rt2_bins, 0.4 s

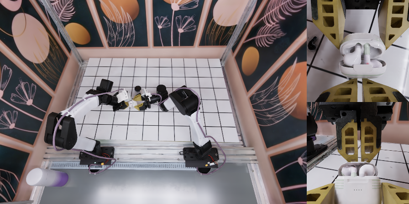R 284 85 104, -27 96 0, 96 27 -1, 45. L 272 136 108, 18 -61 -77, -96 -28 0, 0. Camera -186 -53 947, 49 2 -87, 1 -100 -2

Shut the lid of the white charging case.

0 130 127 128 128 128 128 170 129 126 132 128 128 128 255
